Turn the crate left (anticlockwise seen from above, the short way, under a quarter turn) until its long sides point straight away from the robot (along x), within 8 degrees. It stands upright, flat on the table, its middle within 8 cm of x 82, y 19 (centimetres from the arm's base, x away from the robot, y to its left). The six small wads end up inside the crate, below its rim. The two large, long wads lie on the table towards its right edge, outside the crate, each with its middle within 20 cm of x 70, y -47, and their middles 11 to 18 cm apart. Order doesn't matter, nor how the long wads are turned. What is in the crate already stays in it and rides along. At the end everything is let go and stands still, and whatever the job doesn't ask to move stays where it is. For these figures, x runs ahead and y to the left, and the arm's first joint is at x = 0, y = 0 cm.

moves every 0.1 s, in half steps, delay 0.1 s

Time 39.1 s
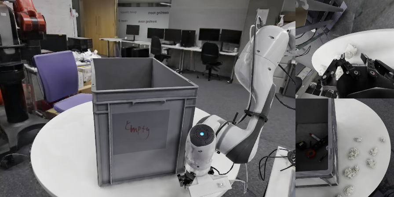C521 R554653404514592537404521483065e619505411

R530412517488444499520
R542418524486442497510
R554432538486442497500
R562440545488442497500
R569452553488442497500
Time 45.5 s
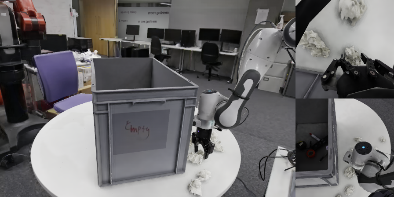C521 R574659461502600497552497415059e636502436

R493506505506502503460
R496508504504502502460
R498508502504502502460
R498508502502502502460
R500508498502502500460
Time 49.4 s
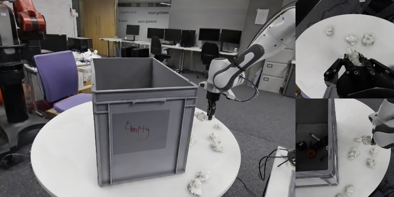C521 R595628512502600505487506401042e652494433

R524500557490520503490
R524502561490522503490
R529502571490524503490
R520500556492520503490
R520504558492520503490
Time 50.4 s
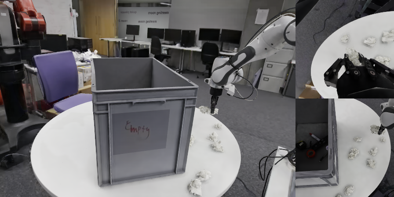C521 R608631538503600504463505407041e652502446

R521522571491528505490
R514518556491522505490
R514528556491524505490
R512536558491526505490
R516542564491530507490
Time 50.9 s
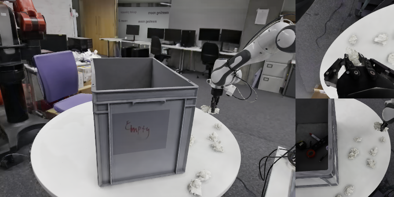C521 R614635549503600504451505413041e652508453

R509534551491524507490
R507546547491526507490
R504552543491526507490
R502554538493528507490
R499544530493522507490
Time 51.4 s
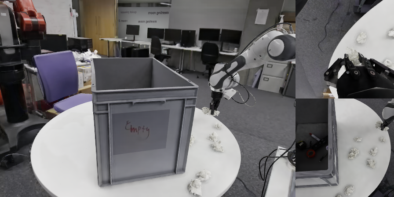C521 R618644559503600503437504422041e651518461

R496540524493520507490
R492532519493516507490
R490528515495516508490
R489524511495514508490
R489518509495512508490
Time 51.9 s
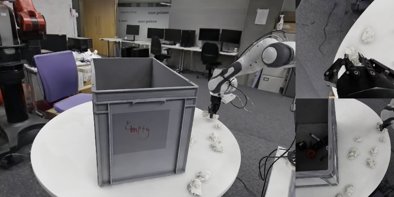C521 R620652563503600502430504429041e650525466

R489512509495510508490
R489510509495510508490
R489510507495510508490
R491512505495510508490
R492510503495508508490
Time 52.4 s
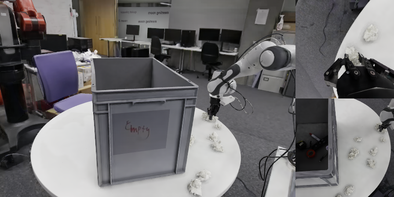C521 R620657564503600501426503432041e649529468

R490504503495506508490
R490498503497506508490
R490498501497504506490
R490498501497504506490
R490498501497504506490
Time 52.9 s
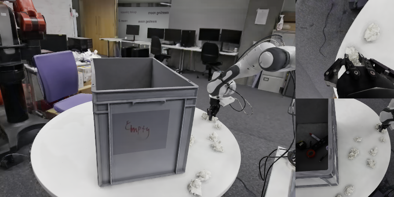C521 R620658565503600501425503434041e649530468

R492498499497502506490
R494498499
R498498498
hold
hold
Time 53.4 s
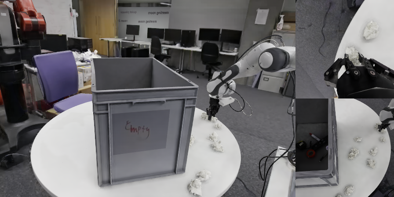C521 R618658565501600501424501436041e649531468

R500498496
hold
hold
hold
hold
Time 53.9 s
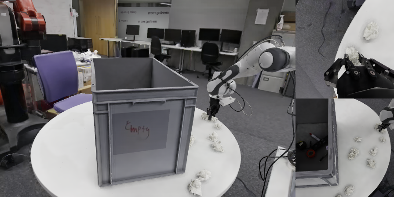C521 R619658565500600500424500435041e649531468

hold
hold
hold
R500498500500502500520
R500498500500502500520
R500498500500502500520
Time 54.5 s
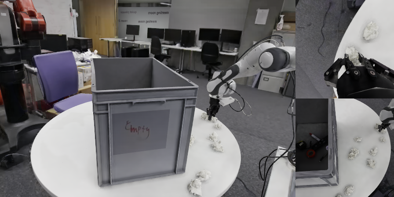C521 R618658565500600500424500434044e649531468

R500498500500502500513
hold
hold
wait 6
R498480496500506500500
R497462494500512500500
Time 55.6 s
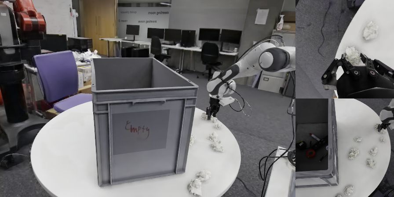C521 R618658565500600500424500435060e649531468

R488432483498520500500
R483410472498528500500
R467394446498536500527
R456386423496542500527
R453406407496540498524
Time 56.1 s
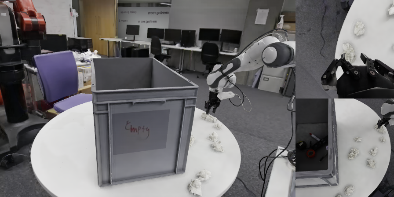C521 R614645563498600499415498448068e649524464

R456426401496538498515
R462446402496536498505
R481470426496526498500
R481480426498524498500
R477484425498526498500
